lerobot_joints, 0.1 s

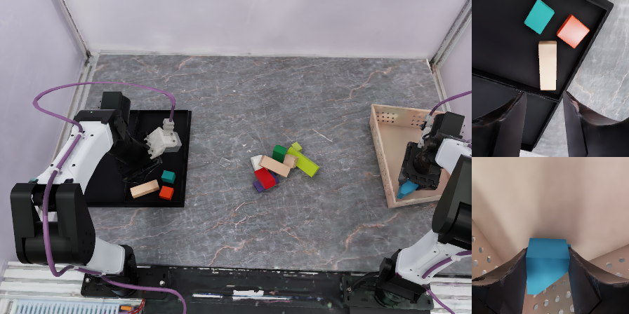R joints -20 93 49 -27 0 -2, 283 -406 27, 32 -12 -94, -30 -95 2, 38. L joints 1 82 57 -57 17 66, 250 291 99, 14 -30 -94, -91 -41 -1, 35. Camera -184 24 955, 50 3 -87, 4 -100 -1
{"right_j1.pos": -19.8, "right_j2.pos": 93.1, "right_j3.pos": 49.4, "right_j4.pos": -26.7, "right_j5.pos": 0.2, "right_j6.pos": -2.3, "right_grip.pos": 46, "left_j1.pos": 1.3, "left_j2.pos": 81.7, "left_j3.pos": 56.9, "left_j4.pos": -57.4, "left_j5.pos": 17.0, "left_j6.pos": 66.2, "left_grip.pos": 42}

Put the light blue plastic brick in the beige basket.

{"right_j1.pos": -20.0, "right_j2.pos": 93.2, "right_j3.pos": 49.5, "right_j4.pos": -26.0, "right_j5.pos": -0.5, "right_j6.pos": -2.9, "right_grip.pos": 0, "left_j1.pos": 1.3, "left_j2.pos": 81.7, "left_j3.pos": 56.9, "left_j4.pos": -57.4, "left_j5.pos": 17.0, "left_j6.pos": 66.2, "left_grip.pos": 43}
